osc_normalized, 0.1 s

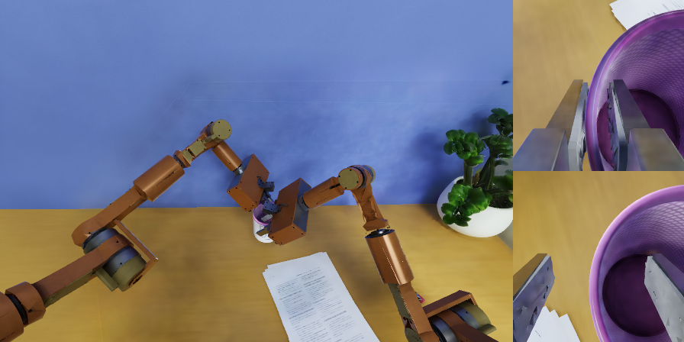R 658 -22 145, 21 61 -77, 97 -24 7, 43. L 734 -50 143, -16 -62 -77, -97 24 0, 8. Base. Camera 208 1 677, 80 0 -61, 0 -100 1

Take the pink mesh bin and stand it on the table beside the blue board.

[-0.003, -0.005, 0.009, 0.004, 0.004, -0.007, 0.00, 0.000, 0.000, 0.000, 0.000, 0.000, 0.000, 1.00, 0.000, 0.000, 0.000]
